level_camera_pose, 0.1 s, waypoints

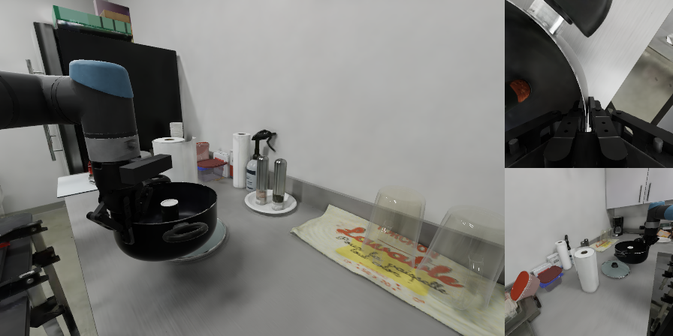R -234 255 349, 0 100 -1, -26 -1 -96, 4. Camera 438, 1 31 95, 100 -3 0
R441564337500600499474499404004

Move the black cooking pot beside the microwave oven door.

R434563344500600499482499402000
